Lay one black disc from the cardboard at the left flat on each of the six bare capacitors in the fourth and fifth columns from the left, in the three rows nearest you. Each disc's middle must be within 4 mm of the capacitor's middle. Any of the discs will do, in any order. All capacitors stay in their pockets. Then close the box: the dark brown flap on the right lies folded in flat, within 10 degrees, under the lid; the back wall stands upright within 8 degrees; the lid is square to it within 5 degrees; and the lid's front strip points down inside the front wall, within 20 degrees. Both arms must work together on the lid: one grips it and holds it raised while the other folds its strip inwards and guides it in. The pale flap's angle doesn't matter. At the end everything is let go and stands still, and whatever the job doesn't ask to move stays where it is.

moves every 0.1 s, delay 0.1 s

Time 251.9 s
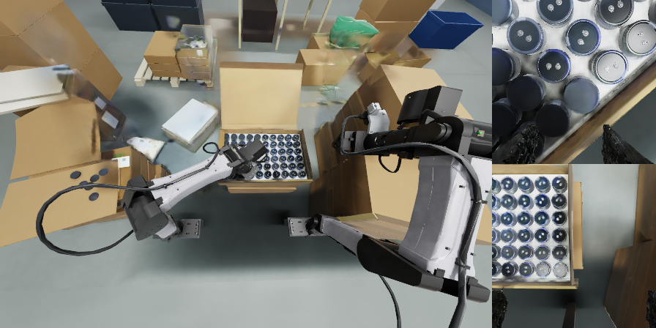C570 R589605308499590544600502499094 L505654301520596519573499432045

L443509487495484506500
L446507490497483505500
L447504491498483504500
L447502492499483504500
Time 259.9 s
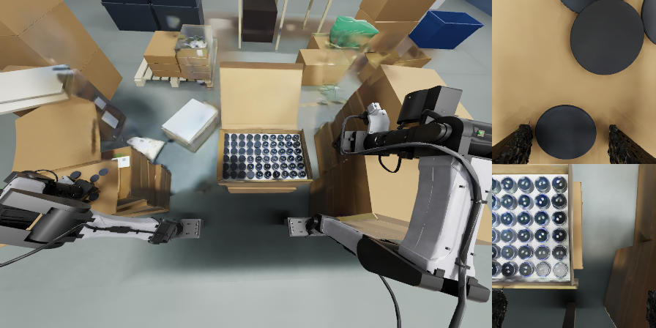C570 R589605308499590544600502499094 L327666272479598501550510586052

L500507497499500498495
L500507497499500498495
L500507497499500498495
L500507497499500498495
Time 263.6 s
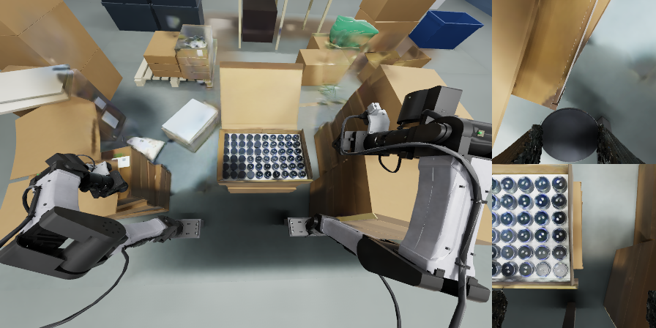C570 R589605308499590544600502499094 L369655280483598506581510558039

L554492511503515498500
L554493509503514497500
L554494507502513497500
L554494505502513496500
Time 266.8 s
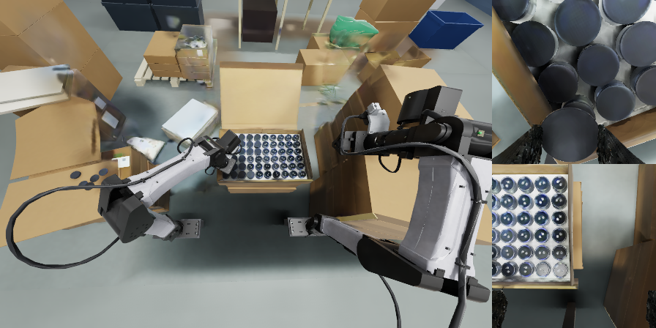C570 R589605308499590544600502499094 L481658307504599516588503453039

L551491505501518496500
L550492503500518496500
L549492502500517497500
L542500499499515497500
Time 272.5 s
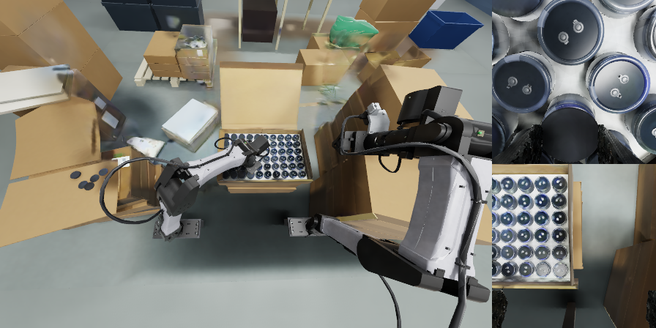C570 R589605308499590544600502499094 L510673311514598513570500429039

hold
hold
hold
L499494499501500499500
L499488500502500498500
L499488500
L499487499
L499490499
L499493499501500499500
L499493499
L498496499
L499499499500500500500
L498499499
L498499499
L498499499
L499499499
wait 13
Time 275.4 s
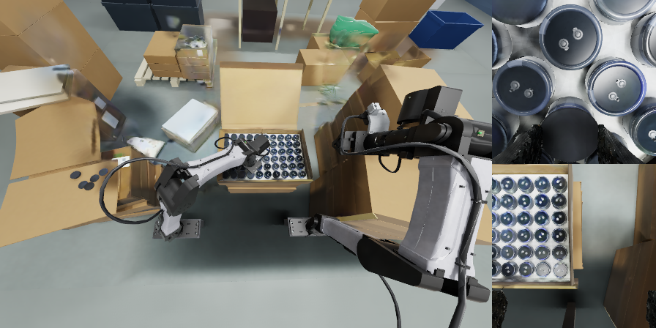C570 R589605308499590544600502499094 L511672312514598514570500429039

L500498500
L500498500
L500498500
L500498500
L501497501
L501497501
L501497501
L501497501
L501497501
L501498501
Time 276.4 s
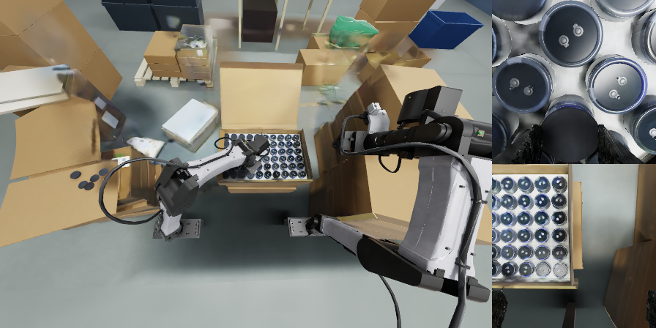C570 R589605308499590544600502499094 L510672311514598514570500429039

hold
hold
hold
L501500501500500500514
L501500501500500500506
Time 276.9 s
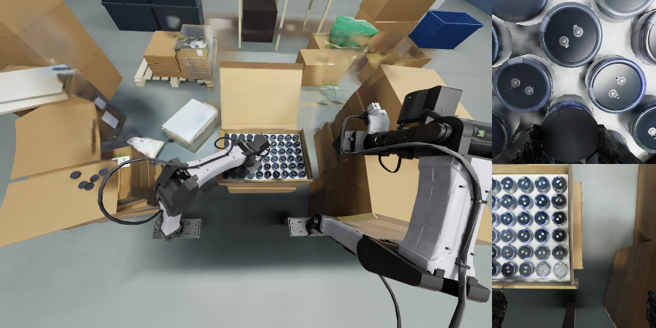C570 R589605308499590544600502499094 L510672311514598514570500429041

hold
hold
hold
hold
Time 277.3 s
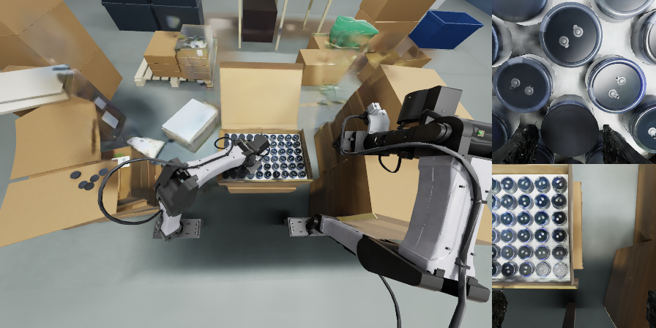C570 R589605308499590544600502499094 L510672312514598514570500429045

hold
L501494501501500499500
L500489501502500498500
L497479500
L495469500500500499500
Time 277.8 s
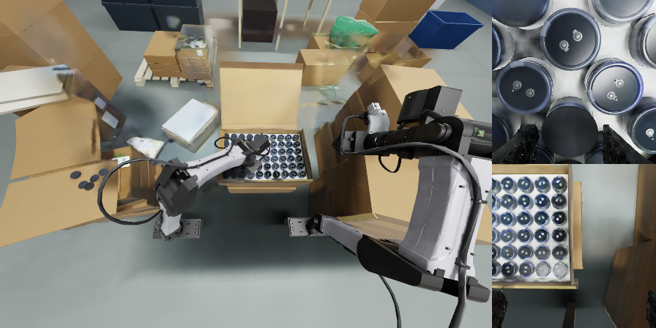C570 R589605308499590544600502499094 L511671312515598515570500429045

L481466499499498501500
L469468498498497502500
L459476495497496503500
L449487496497494504500
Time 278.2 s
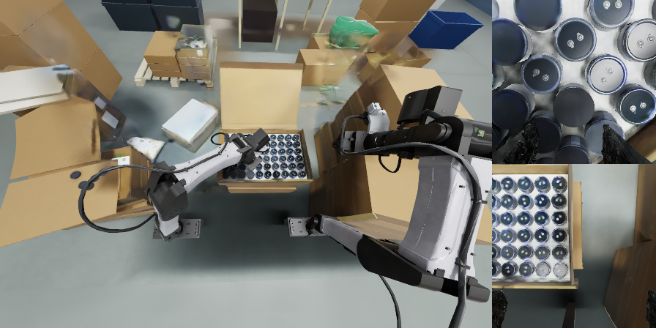C570 R589605308499590544600502499094 L509660312517597517571500430045

L444500494496494505500
L444507492496494505500
L446507493496495504500
L449505495498495502500
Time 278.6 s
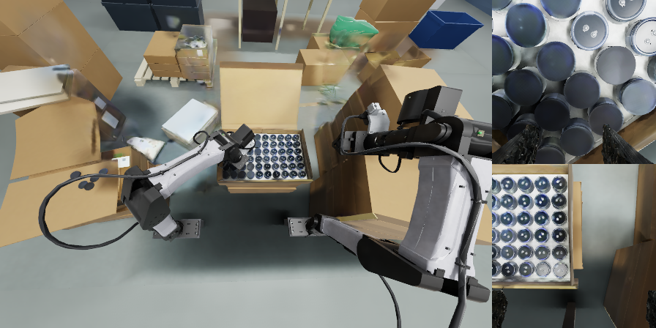C570 R589605308499590544600502499094 L493656311513598516577500436045

L451504497499495502500
L452504497499495501500
L453504497499496501500
L454505498499496501500
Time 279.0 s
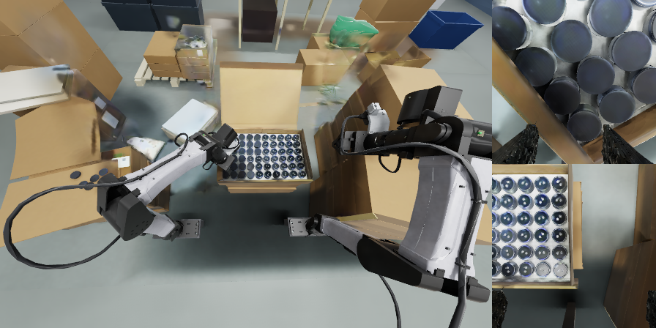C570 R589605308499590544600502499094 L478656310510598515582501442045

L454505498499496500500
L455505497499496500500
L455505496498497500500
L456505496498497500500
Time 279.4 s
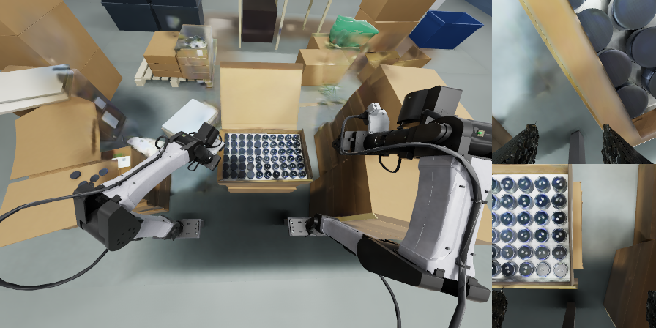C570 R589605308499590544600502499094 L463655310507598516586502449045

L456506494498497500500
L457507492497497500500
L457507491497498500500
L457506491497498499500
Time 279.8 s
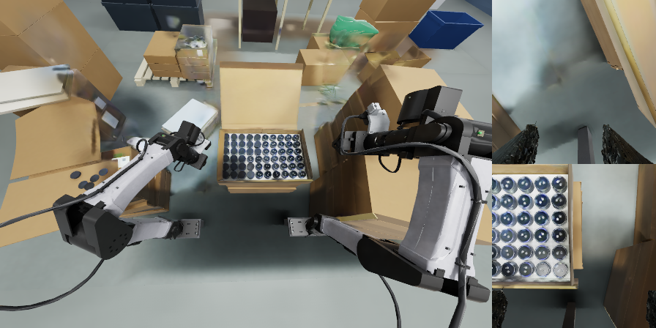C570 R589605308499590544600502499094 L448655310506598517590503456045

L457507490497498499500
L457507490497498499500
L458508489496498499500
L459508488496498499500
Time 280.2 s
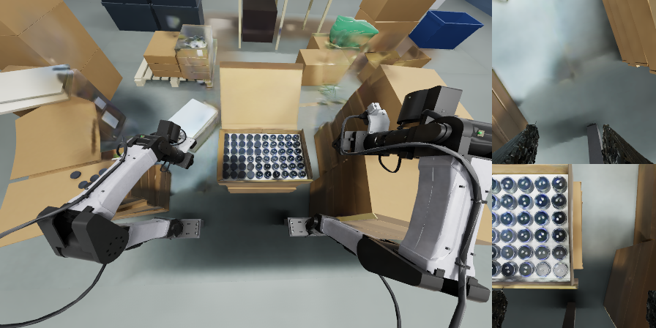C570 R589605308499590544600502499094 L434654310504598519593503463045

L459508487495498499505
L459508486495499499505
L461508486495499499500
L461507487495499498500
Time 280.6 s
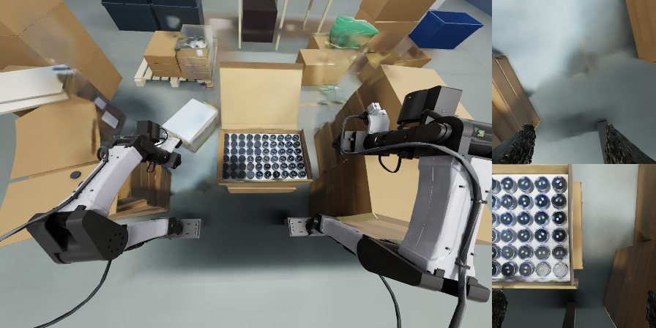C570 R589605308499590544600502499094 L419654310501598518595504470049

L461507488495498498500
L462506490496498498500
L461506493496498498500
L461507494496499497500
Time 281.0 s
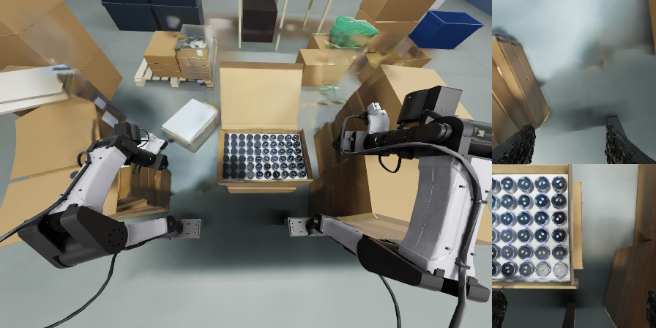C570 R589605308499590544600502499094 L404653307499598518597506477049

L462508494496498497500
L462508494496498496500
L462508494496498496500
L462508495496498496500
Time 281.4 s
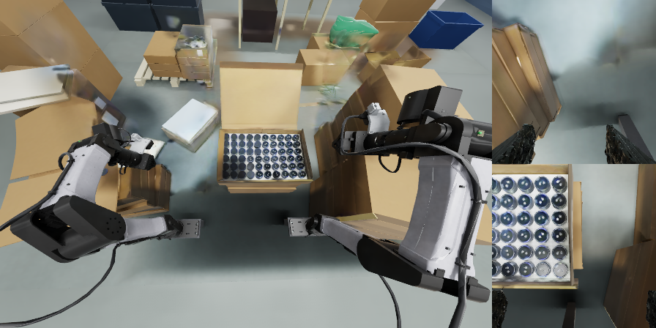C570 R589605308499590544600502499094 L390653307496598517598506483049

L462509494496498496500
L463509493496498496500
L463510493496498496500
L463510493496497495500
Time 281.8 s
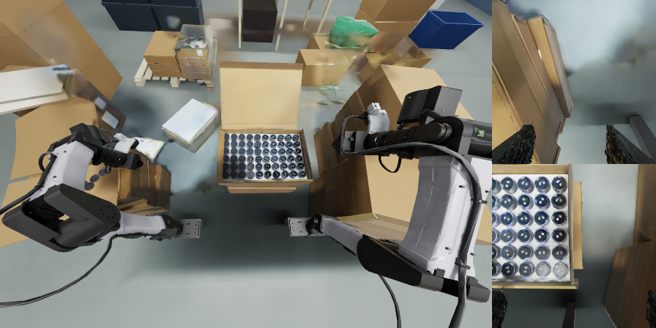C570 R589605308499590544600502499094 L375652306494599516599507489049

L462510493497497495500
L463510493497497495500
L463511492497497495500
L463512493496497495500
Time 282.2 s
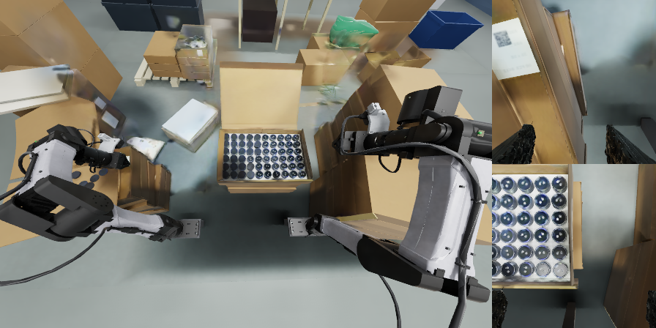C570 R589605308499590544600502499094 L360652306492598515600509496049

L464513493496496494500
L464513492496496494500
L463514490496496494500
L464514490496496494500
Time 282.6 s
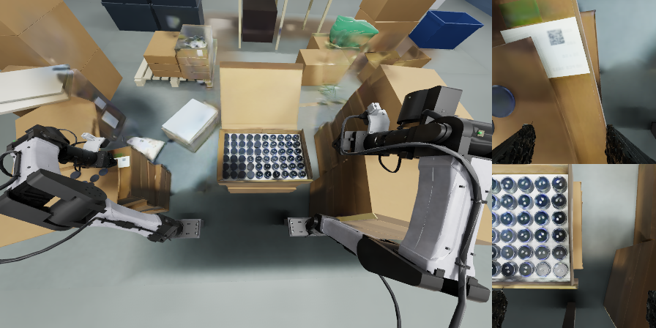C570 R589605308499590544600502499094 L346651306490598515600509502049

L464519490496496494500
L468524490496496494500
L474527489496497494500
L481527489496498494500
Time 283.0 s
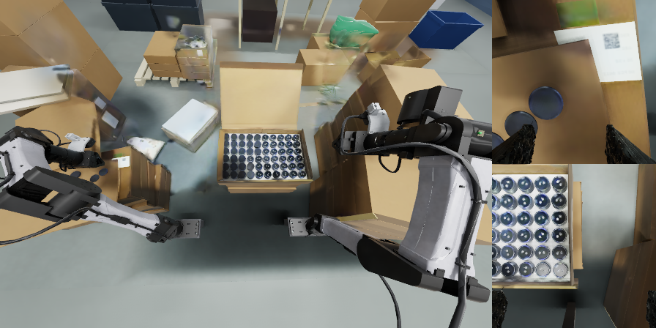C570 R589605308499590544600502499094 L332652305489598514599510509049

L486527490497499494500
L490528492497500495500
L493529492498500495500
L494528494498501496500
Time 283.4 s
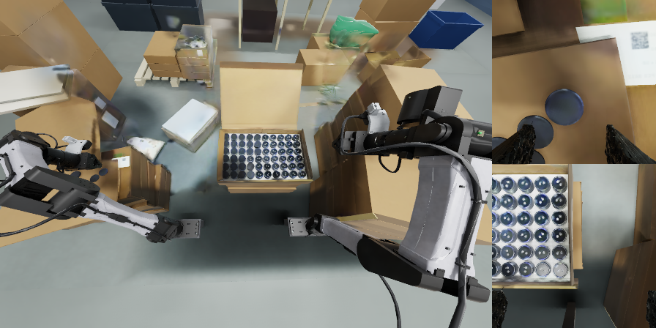C570 R589605308499590544600502499094 L327655304489599513599509511049

L493527495499501496500
L495526495498501496500
L494527495499501496500
L494527496499501497500
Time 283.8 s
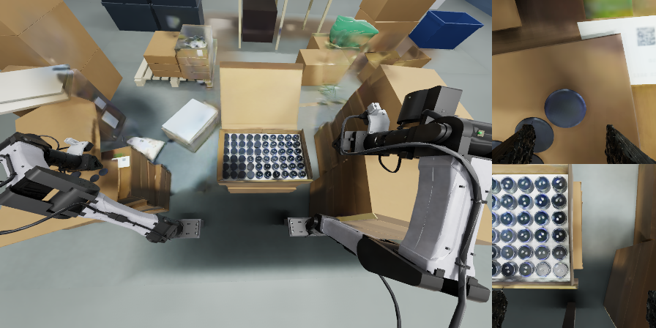C570 R589605308499590544600502499094 L327657304490599512599508511049

L493528496
L495528496499500497500
L497528495499500496500
L499527494498500495500
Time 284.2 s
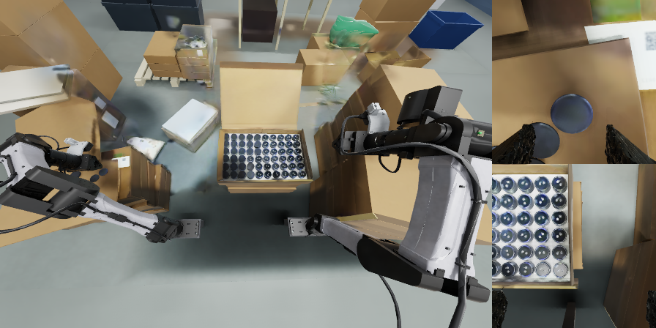C570 R589605308499590544600502499094 L325658304489598513599510511049

L500527493498500495500
L500527493498500495500
L500526493498500495500
L501523494498501495500
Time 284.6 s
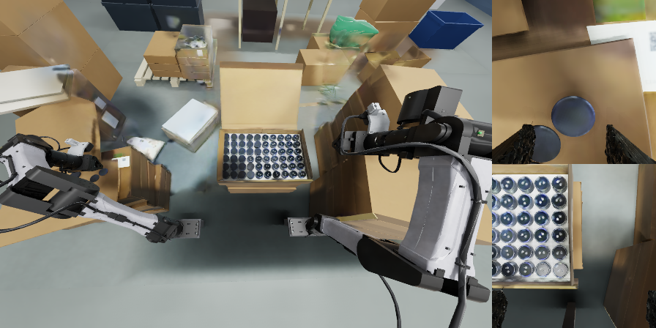C570 R589605308499590544600502499094 L325660304489599513599509511049

L501514497499501497500
L502504501
L501498503
L501497502
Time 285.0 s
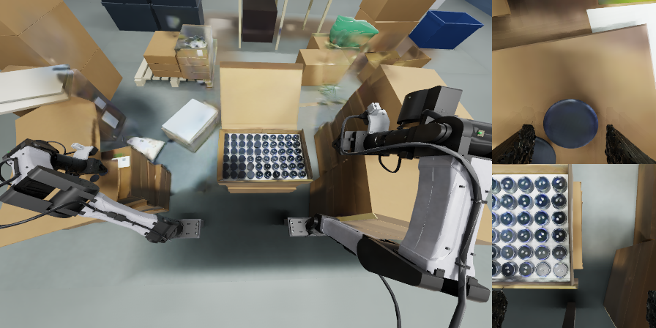C570 R589605308499590544600502499094 L325665302493599511599506510049

L501497502
L501498501
L501498501
L501498501
L501498501
L501498501
L500498500
L500498500
L500498500
L500498500
L500498500
L500498500
L500498500
L500498500
L500498500
L499502499
L499505498499499499500
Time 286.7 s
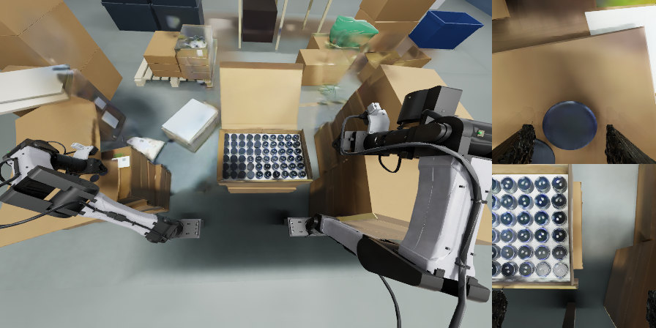C570 R589605308499590544600502499094 L325666302493599511599506510049

L499506498
L499508499499499498500
L498511499
L498513498499499498500
L498514498
L499514498498499497500
L499514498498499497500
L499513498498499497495
L498513498499499498495
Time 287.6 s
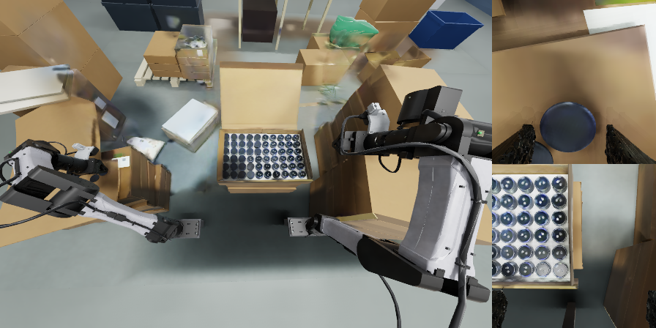C570 R589605308499590544600502499094 L325666302494599511599505510049

L497512498499499498495
L497510499499499498495
L497506499499499499495
L499504499500500499495
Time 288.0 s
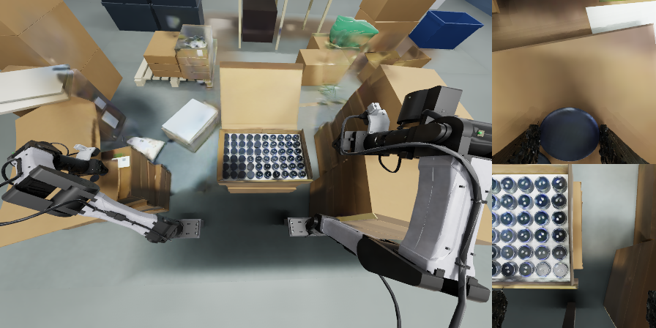C570 R589605308499590544600502499094 L324668302494599511599504510041

L501504498499500499495
L502504498499500499495
L502504498499500499495
L502504498499500499508
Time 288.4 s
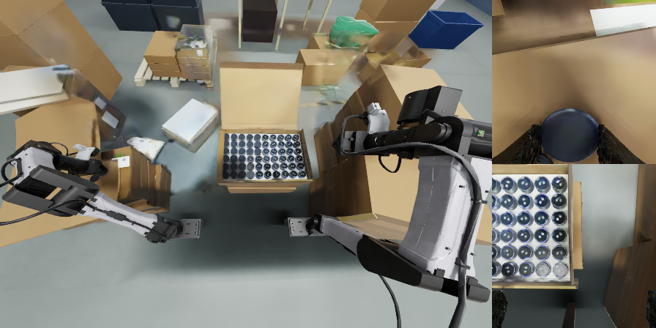C570 R589605308499590544600502499094 L324668302494599511599505511039

L502504498
L502504498
L502504498
L502504499
L502504498
L502504498
L502504498
L502497499500500500506
L502490500501500501500
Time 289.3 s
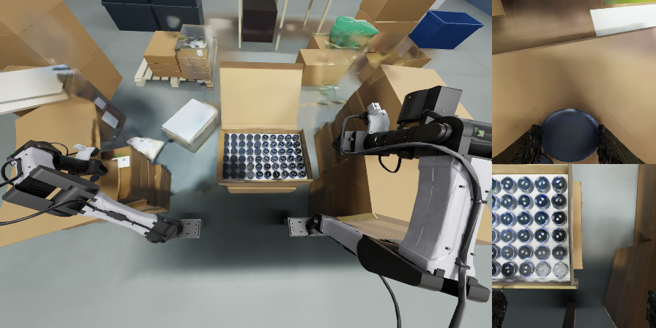C570 R589605308499590544600502499094 L324668302494599511599505511039

L503479499
L503468499500500500500
L519456501500502499500
L533447503500504499500
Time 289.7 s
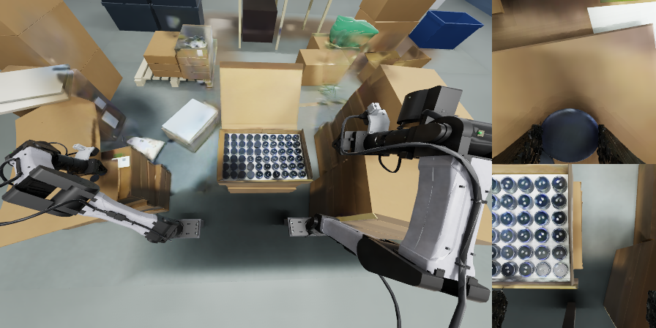C570 R589605308499590544600502499094 L324666302495599510599504511039

L549457503500506499500
L556460506502508500500
L555464509503508502500
L549469512505507504500
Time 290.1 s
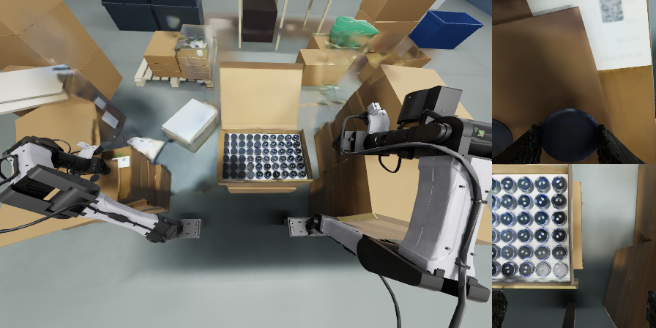C570 R589605308499590544600502499094 L337662301501600507600499505039

L544474513506507505500
L542476514507506505500
L541475515507506506500
L541475515508506506500
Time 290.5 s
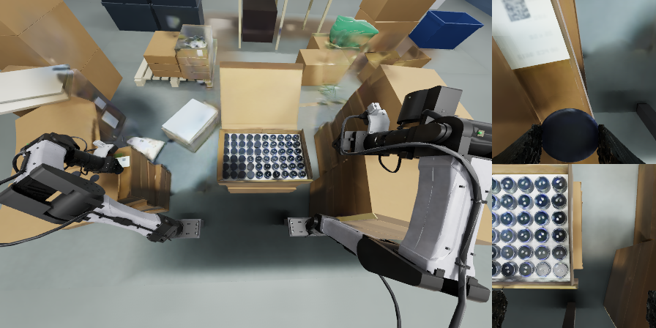C570 R589605308499590544600502499094 L352661302504600505600496498039

L541476515508506506500
L542476515508506505500
L542477515508506505500
L542479514508506505500
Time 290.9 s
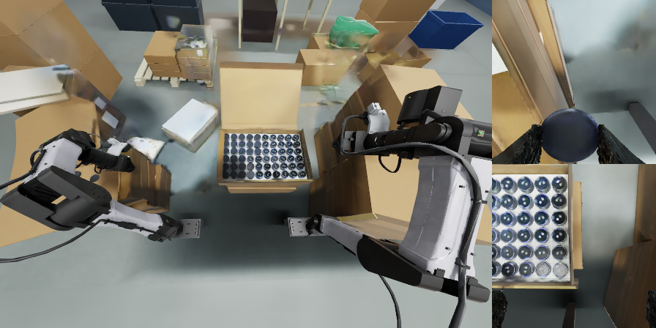C570 R589605308499590544600502499094 L366660304504600506599497490039

L543480513508505504500
L544480512508505504500
L543480512508505503500
L544481512508505503500
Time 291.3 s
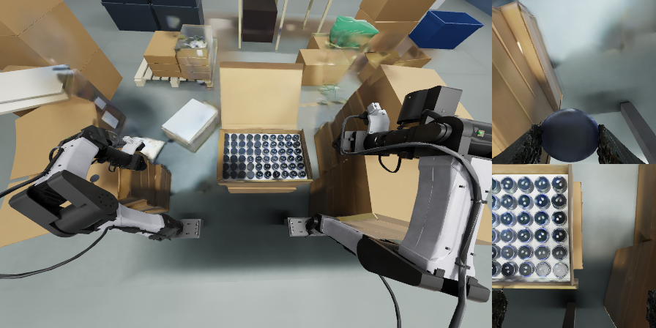C570 R589605308499590544600502499094 L380660306504600506598497483039

L544481512508505503500
L544482511508505503500
L544482511508505502500
L544483511508504502500
